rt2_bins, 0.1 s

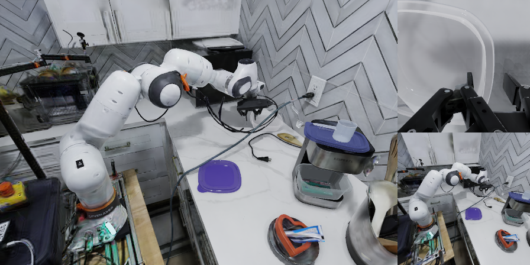R 801 152 35, 28 5 -96, -79 59 -20, 42. Camera 139 -568 602, 35 74 -57, 90 -44 -2

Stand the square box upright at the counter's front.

0 128 128 128 128 128 128 144
